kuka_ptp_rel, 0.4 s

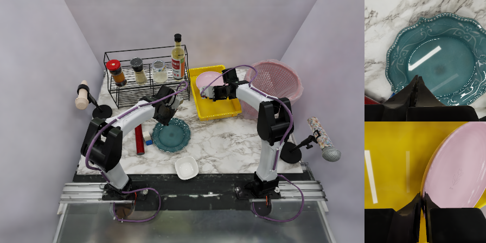R joints 14 120 90 -26 -18 -83, 507 -153 68, 44 44 -79, 84 10 53, 7. L joints -30 99 71 -38 3 6, 324 118 75, 33 -24 -91, -59 -80 0, 0. Camera -113 44 852, 49 -1 -87, -1 -100 0

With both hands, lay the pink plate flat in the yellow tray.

R: PTP_REL {A1 -0.01, A2 1.11, A3 -2.07, A4 3.20, A5 0.00, A6 -0.02}
R: GRIP(0.0)
